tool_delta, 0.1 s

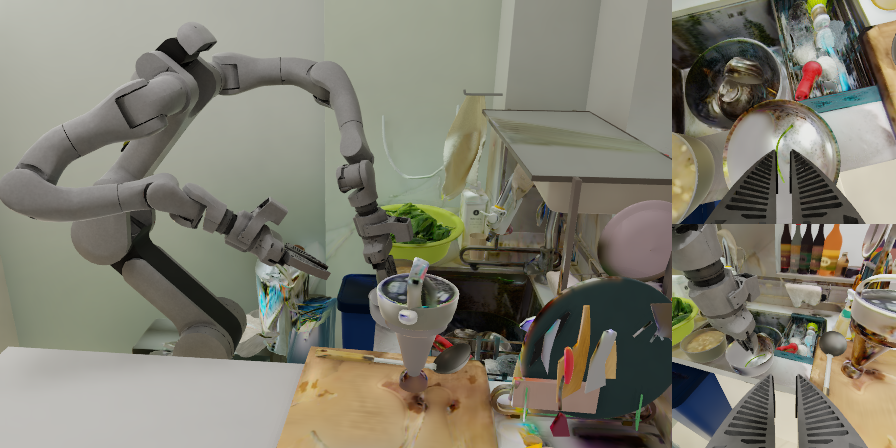R -32 586 1290, 84 53 14, 16 0 -99, 29. L 156 716 1427, 31 95 -3, -31 7 -95, 17. Camera 796, 0 34 94, 100 0 0

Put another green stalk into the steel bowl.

R500500500500500500502 L511474457500500502502
